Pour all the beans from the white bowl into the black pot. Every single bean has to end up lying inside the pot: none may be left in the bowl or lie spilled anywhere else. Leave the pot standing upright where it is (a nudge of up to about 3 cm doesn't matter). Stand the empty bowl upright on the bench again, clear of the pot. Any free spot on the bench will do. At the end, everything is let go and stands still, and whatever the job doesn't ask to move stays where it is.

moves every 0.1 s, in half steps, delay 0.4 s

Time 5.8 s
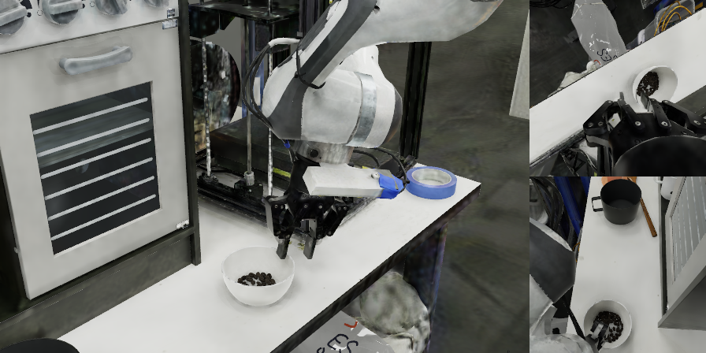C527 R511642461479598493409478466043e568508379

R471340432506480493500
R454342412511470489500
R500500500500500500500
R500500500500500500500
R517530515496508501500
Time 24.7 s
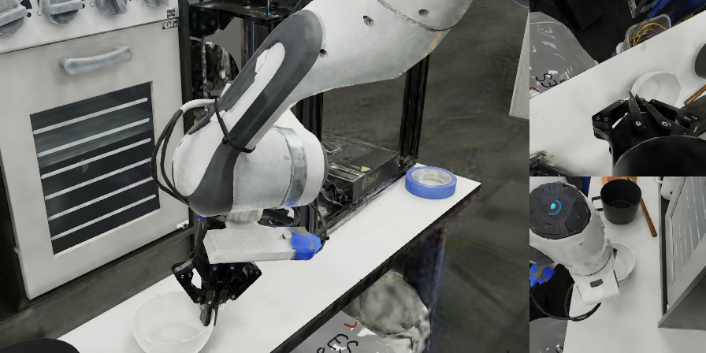C527 R478648427481598491410479462005e558510372

R502510499
R504508499
R505508497
R505508497
R505508497
R505508497
R505508497501500498540
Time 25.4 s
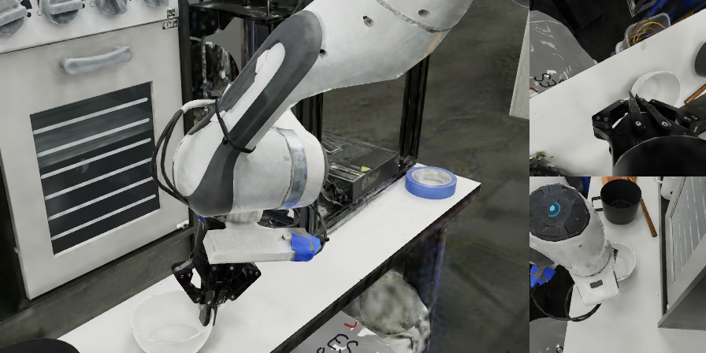C527 R478648428480598491410478462005e557510373

R505506497501500498540
R505506497501500498540
R500494500502500501540
R499472502501500502540
R501456502501500502540
R507426504499500502540
R515398506499500502536
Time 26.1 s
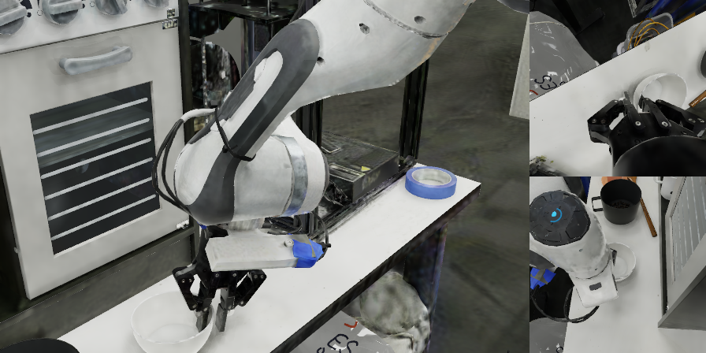C527 R479651427481598491410479462029e557511373

R526372505500500500527
R534356503499500498518
R536366498497502497509
R538382492
R532418488
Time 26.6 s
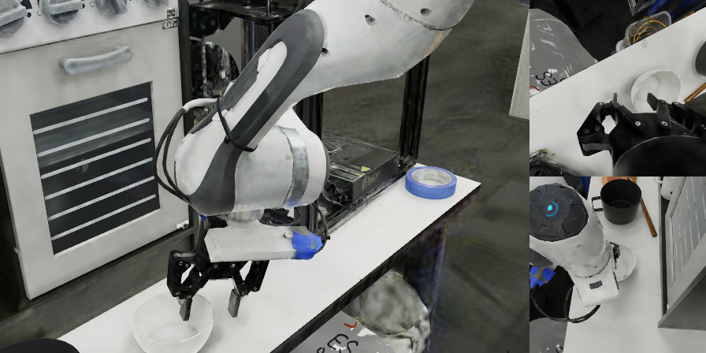C527 R478646429479598492410478462073e559509372

R528450487
R522470487
R520480489499502496500
R517480490
R517478492
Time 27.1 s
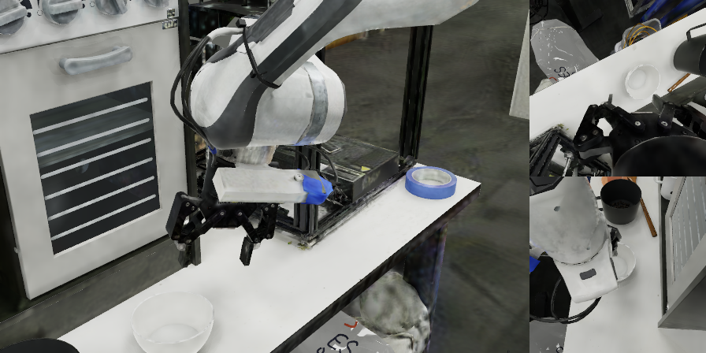C527 R481627431478597492411477462087e569503367

R515478492
R510482493
R506488493
R502496494
hold
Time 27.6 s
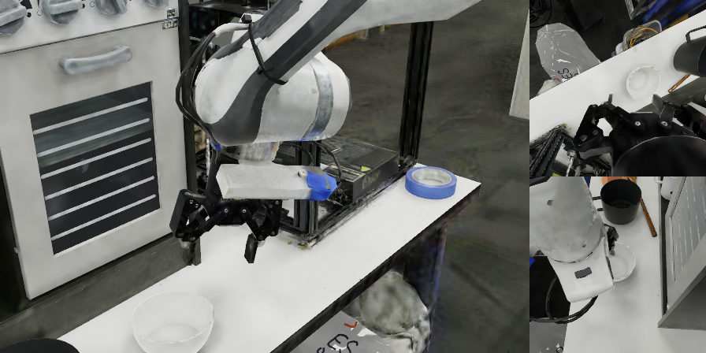C527 R483626430480598492410478462087e570502366

R498506501
R497506503
R496504505
R496504505
R496504505
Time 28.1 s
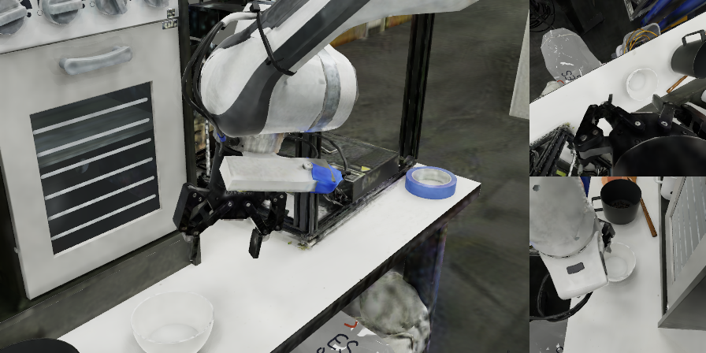C527 R484624429480598492410478463087e572501365

R496504505
R496504505
R497504503
R496504505
R495502505
R495500505
R495500505
R495498505
R497500503
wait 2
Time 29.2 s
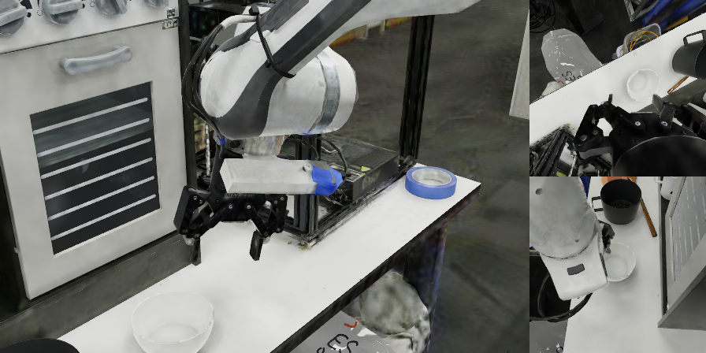C527 R484625429480598492410479463087e572501365

hold
hold
hold
hold
hold
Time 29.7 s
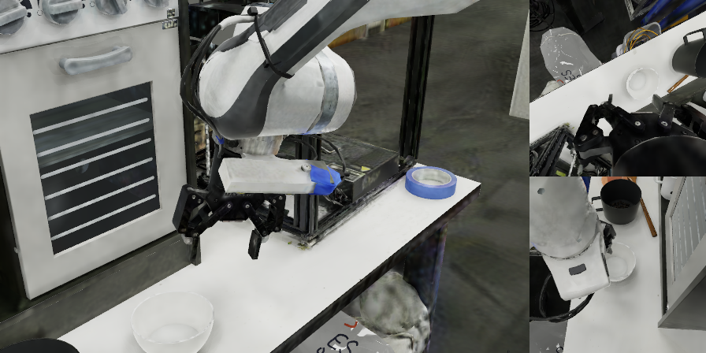C527 R484625429480598492410478463087e572501365

done
